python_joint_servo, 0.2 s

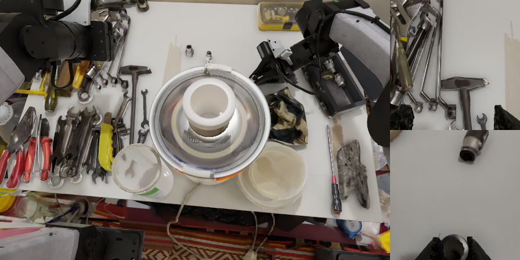R joints 16 156 134 -75 -57 -99, 432 -35 23, -30 79 -54, 94 35 0, 20. L joints 0 86 71 -36 0 0, 406 309 186, 62 -1 -78, 0 -100 0, 56. Camera 86 67 600, 32 7 -94, 9 -100 -4
right.servo_j([0.283, 2.729, 2.344, -1.314, -0.994, -1.727])
right.gripper.move(0.020)
left.servo_j([-0.003, 1.500, 1.240, -0.633, -0.001, -0.007])
left.gripper.move(0.056)

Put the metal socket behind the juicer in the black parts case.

right.servo_j([0.254, 2.713, 2.453, -1.476, -0.940, -1.780])
right.gripper.move(0.014)
